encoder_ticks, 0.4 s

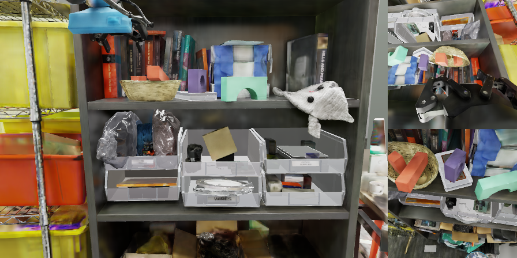R joints 15 -37 -1 -107 13 120 -15, 447 163 529, 67 36 -65, -48 88 0, 88. Camera -85 -418 449, 82 54 -19, 55 -84 -1
2214,1625,2042,825,2195,3411,1874,88

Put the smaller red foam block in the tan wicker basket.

2215,1620,2042,816,2200,3424,1869,88
